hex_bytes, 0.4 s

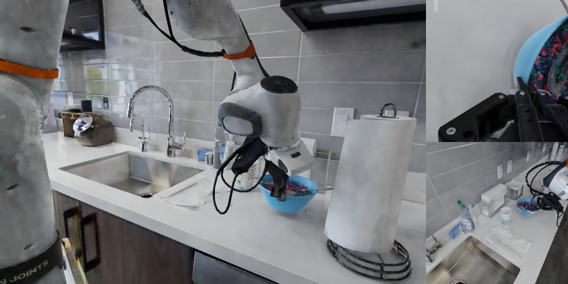R 199 287 633, 21 88 43, 40 -47 79, 4. Camera 370, 1 21 98, 100 -3 0

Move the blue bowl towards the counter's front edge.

8CF6036E68028D7689FF6
